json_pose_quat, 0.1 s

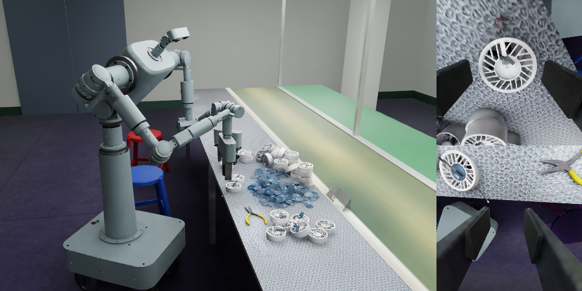R 481 -139 135, 0 0 -100, 52 -85 0, 43. L 357 236 44, 0 0 -100, -99 17 0, 88. Camera 999 -1675 866, -32 88 -34, 94 34 0
{"right": {"position": [0.481, -0.139, 0.135], "rotation": [0.000, 0.963, 0.271, 0.001], "gripper": 0.043}, "left": {"position": [0.357, 0.236, 0.044], "rotation": [0.000, -0.645, 0.765, -0.001], "gripper": 0.088}}

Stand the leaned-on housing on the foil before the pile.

{"right": {"rotation": [0.000, 0.963, 0.270, 0.001]}, "left": {"position": [0.356, 0.235, 0.039], "rotation": [0.000, -0.643, 0.766, 0.000]}}
